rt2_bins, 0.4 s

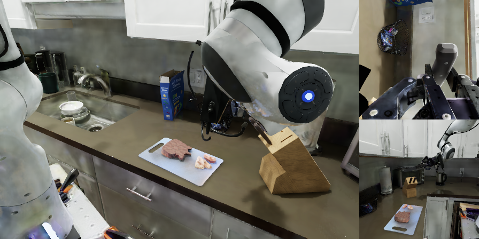R 494 -199 360, 68 67 -29, 29 11 95, 25. Camera -17 -494 545, 63 63 -44, 71 -70 1

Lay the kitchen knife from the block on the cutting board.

0 125 135 119 101 97 172 255
